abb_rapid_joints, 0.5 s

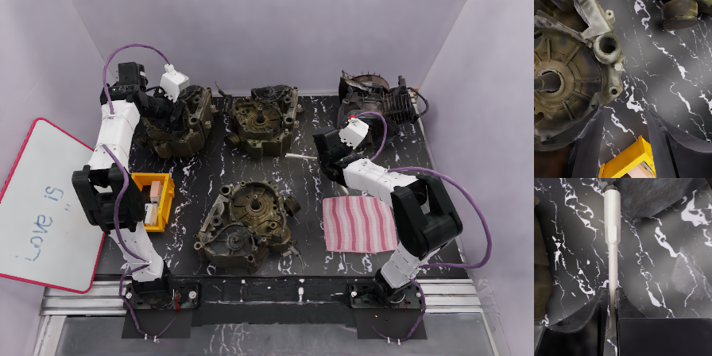R joints 28 96 56 -4 37 49, 419 -182 104, 80 -27 -53, -47 -84 -28, 8. L joints 5 108 104 -54 28 37, 453 288 200, 52 -42 -74, -63 -77 0, 40. Camera -183 18 949, 51 0 -86, 0 -100 0
T_ROB_R: MoveAbsJ [27.6,95.6,56.3,-3.9,37.1,49.4], vmax, fine, tool0;
T_ROB_R: g_MoveTo 8.1;
T_ROB_L: MoveAbsJ [5.2,107.7,104.5,-54.4,27.7,37.3], vmax, fine, tool0;
T_ROB_L: g_MoveTo 40.0;

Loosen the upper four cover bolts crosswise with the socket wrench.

T_ROB_R: MoveAbsJ [26.7,95.3,56.1,-4.0,36.2,48.7], vmax, fine, tool0;
T_ROB_R: g_MoveTo 0.0;
T_ROB_L: g_MoveTo 40.5;
